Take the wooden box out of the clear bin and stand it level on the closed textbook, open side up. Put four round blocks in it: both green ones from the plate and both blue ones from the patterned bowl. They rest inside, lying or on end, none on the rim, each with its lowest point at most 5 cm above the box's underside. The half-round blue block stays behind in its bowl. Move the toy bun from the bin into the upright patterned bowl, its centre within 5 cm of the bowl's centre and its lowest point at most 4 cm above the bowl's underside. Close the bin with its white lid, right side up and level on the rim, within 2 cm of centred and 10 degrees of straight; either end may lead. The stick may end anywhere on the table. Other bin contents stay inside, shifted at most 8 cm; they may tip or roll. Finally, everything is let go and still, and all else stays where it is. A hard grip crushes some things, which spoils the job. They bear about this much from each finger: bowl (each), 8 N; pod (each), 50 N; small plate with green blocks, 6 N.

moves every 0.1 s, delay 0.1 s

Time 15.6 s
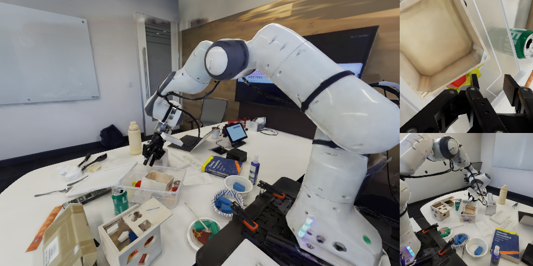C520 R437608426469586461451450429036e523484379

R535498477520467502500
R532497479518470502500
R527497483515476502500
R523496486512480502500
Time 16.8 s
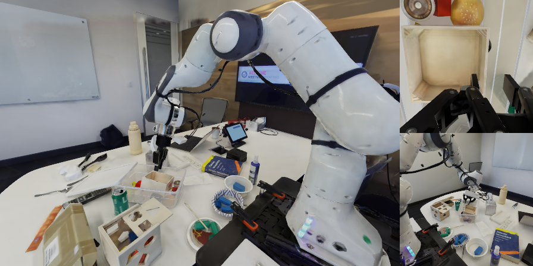C520 R449609420483595473485470406036e525473370

R499498496
R498499498
R498500499
R498501500
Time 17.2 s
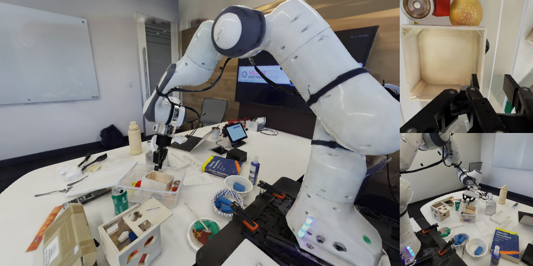C520 R450608419482595473487471405036e526472370

R498501501
R498501501
R498501501
R499501501
R499501501
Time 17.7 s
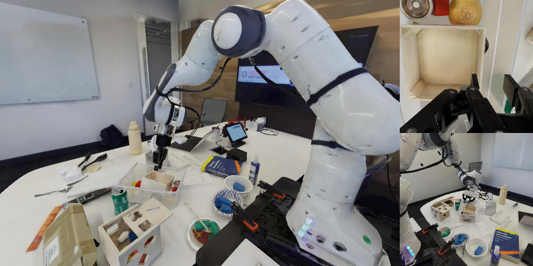C520 R449608418482594473486470406036e525472370

R499501501
R499501501
R499501501
R499501501
R499501501
R499501501
R499501501
R499501501
R496513498
R493525495501500501500
R490538492502501501500
R488547490
R489545491502501501500
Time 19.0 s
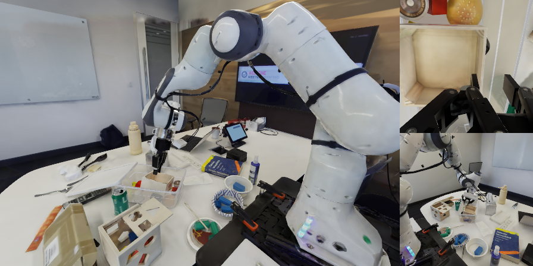C520 R448616416481595474486471405036e524476371

R489540493
R490532497
R490526499
R491516501
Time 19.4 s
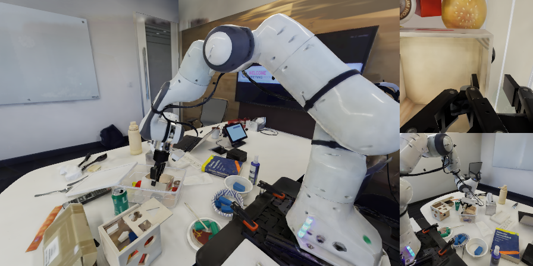C520 R446627412480595475485472405036e520482372

R493509502
R495503503500500501464
R496501503500500501464
R497500503500500501467
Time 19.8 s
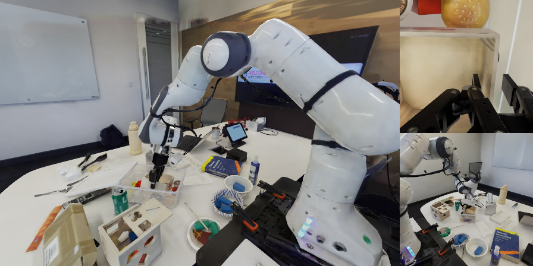C520 R445629413480595475485472405023e519485372

R497501502500500500477
R498501501500500500486
R498501500500500500495
R499501499500500500495
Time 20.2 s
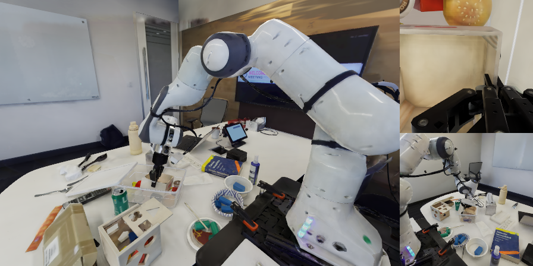C520 R445629413479595475485472405005e519484372

R499501499500500500495
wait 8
R501489499
R501476498
R501464497502500498495
R501452495503500496495
R504449494507501492495
R509450492511502488495
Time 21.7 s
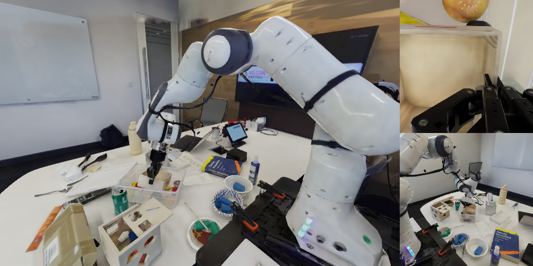C520 R441622414480595478486475404005e519481369

R513454492514502485495
R516458493516503483495
R524464500514504485495
R533469507512505487495
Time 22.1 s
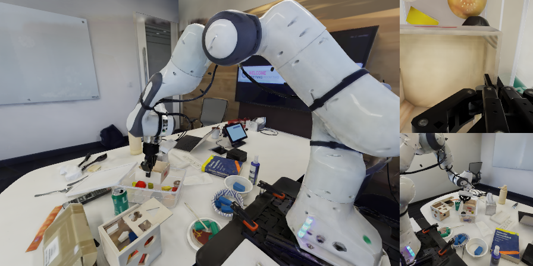C520 R440612412492599494483492402005e518476359

R548477519507506490495
R560483529503507493495
R575486539501508495495
R584488545500508497495
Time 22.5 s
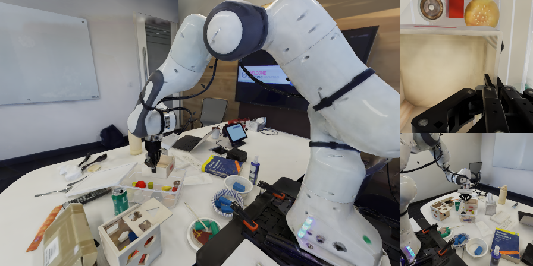C520 R453610422499600500476500403005e520472357

R590489549500507498495
R593489550500506499495
R593492549500506500495
R592495547500506501495
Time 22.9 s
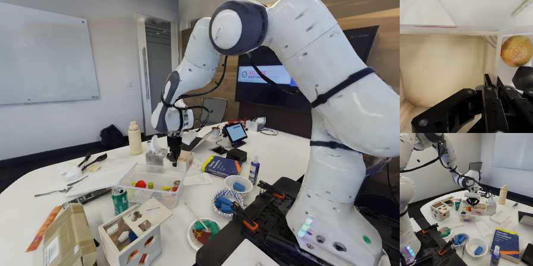C520 R476611438501600501470501405005e525469365

R590501545499506501495
R587505543499506501495
R583509543499506502495
R580513544500505502495
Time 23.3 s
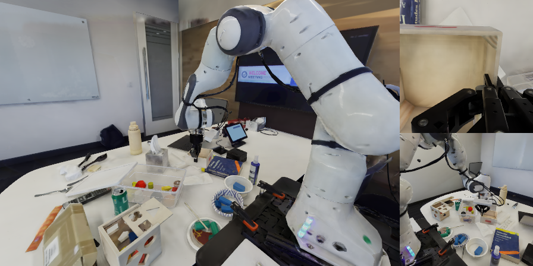C520 R503614454502600500463501407005e533469376

R577517544500505502495
R574519543500505501495
R562517540500504501495
R552514538501504501495
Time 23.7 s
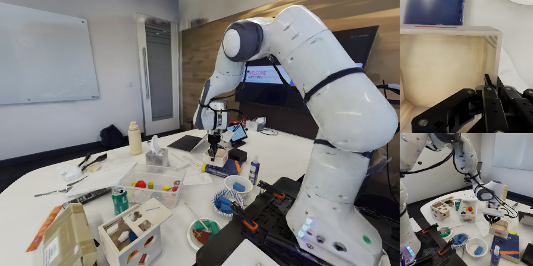C520 R528621467502600499458500409005e540472387

R537510531501503502495
R527507525
R514503516
R505500509
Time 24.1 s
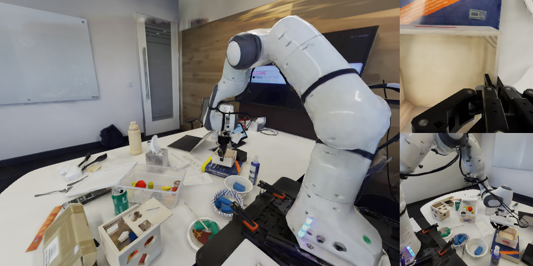C520 R539624475501600499456500410005e544476393

R500497504
R498495502
R499495502
R501494502
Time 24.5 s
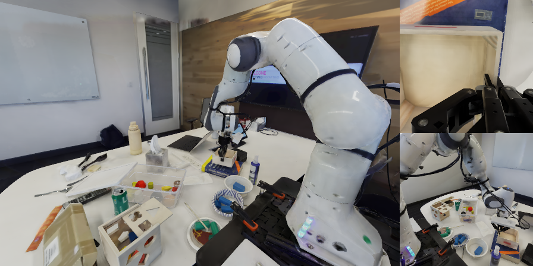C520 R538625475501600499456500410005e545477395

R502495502
R502495501
R502496500
R500496499
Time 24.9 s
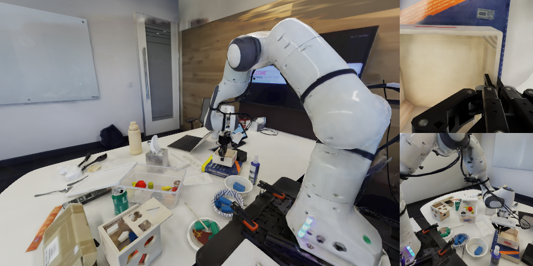C520 R539625476500600500456500410005e545477395

R499496498
R499497498
R499498497
R500499496
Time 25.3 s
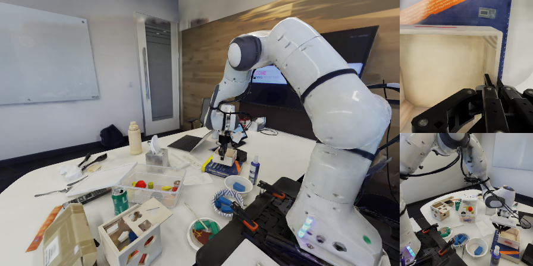C520 R538624477500600500456500410005e546476395

R501500496
R502500496
R502500497
R501500498
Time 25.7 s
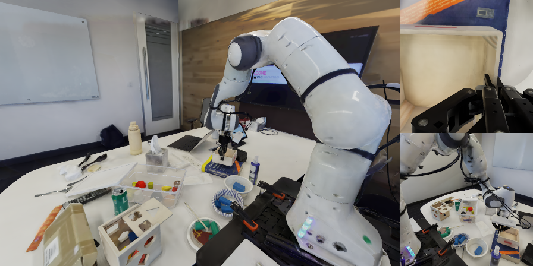C520 R539624476500600500456500410005e546476394

hold
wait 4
R501508501
R501515502501500501495
R502520502
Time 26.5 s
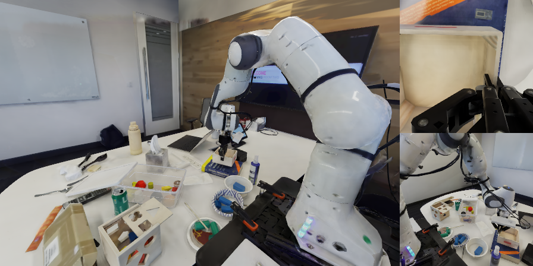C520 R538625475499600500456499410005e546476395

R503524503
R503523503
R501521504
R500516505
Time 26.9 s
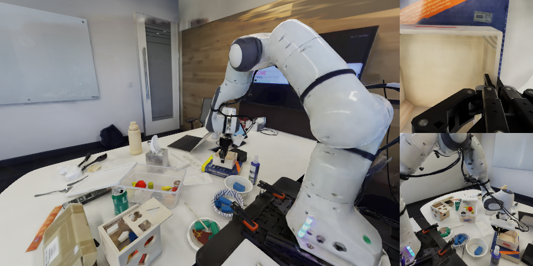C520 R539629474498600499456499410005e547478396

R499511507
R498509508
R499508508
R499508508501500500521
